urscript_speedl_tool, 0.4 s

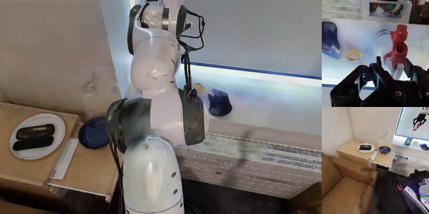R 40 671 756, 0 100 4, -98 0 17, 43. Camera 988, 0 79 61, 100 0 0

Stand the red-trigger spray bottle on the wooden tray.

speedl(in_tool([0.000, -0.001, 0.000, 0.00, 0.00, 0.00]), a=5)
rq_move(164)
